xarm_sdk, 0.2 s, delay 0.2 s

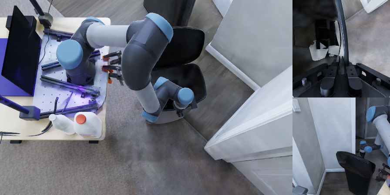R 515 -145 555, -3 4 -100, 20 -98 -4, 7. Camera 328 -495 1929, 1 29 -96, 100 0 1
arm.set_servo_cartesian([514.9, -144.9, 554.8, -177.5, 1.3, 11.4])
arm.set_gripper_position(68)

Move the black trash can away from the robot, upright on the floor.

arm.set_servo_cartesian([508.5, -112.2, 568.5, -177.5, 1.2, 11.4])
arm.set_gripper_position(2)
